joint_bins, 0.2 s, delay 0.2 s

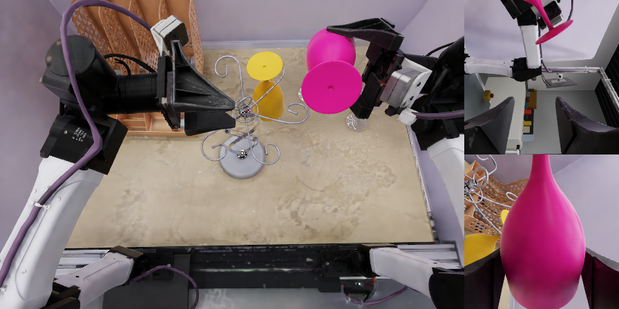R joints 1 83 79 11 -79 -52, 369 -133 429, 16 99 2, 52 -10 85, 79. L joints -18 80 83 -2 69 -91, 249 42 469, 5 -100 0, 0 0 100, 47. Camera 74 32 801, 31 1 -95, -2 -100 -1

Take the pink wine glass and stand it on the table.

143 134 139 121 134 100 107 128 131 131 127 130 128 131
